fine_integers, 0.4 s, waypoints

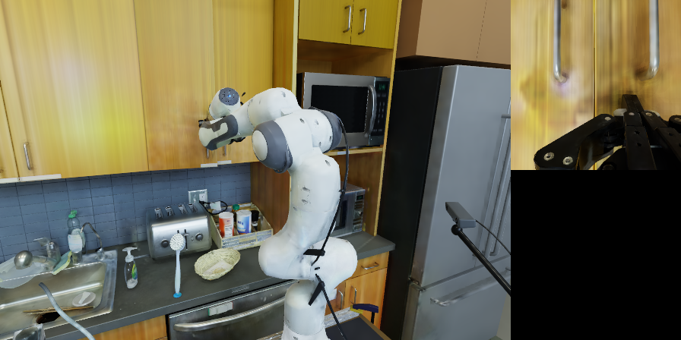R 671 57 794, 92 -7 -39, 8 100 2, 2. Camera -545 410 899, 88 -42 -23, -43 -90 0
67128,5725,79385,897,19654,-371,157

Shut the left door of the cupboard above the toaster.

69736,6054,79912,596,19517,-381,138
